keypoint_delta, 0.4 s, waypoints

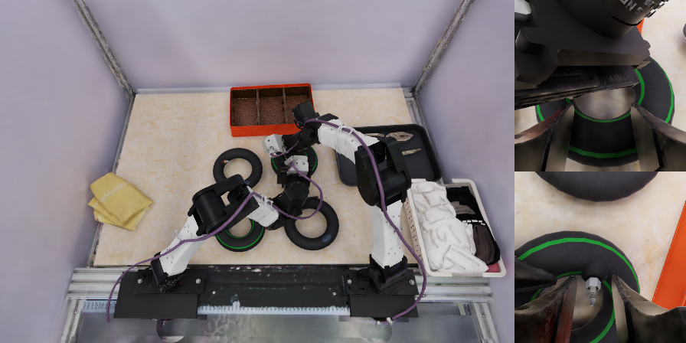R 56 919 571, -63 78 6, -30 -31 90, 34. L 89 918 525, 9 10 99, 100 0 -9, 56. Camera 979, -3 88 48, 100 4 0

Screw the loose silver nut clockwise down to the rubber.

R500500499499499505502503496 L492521493497520498507508500
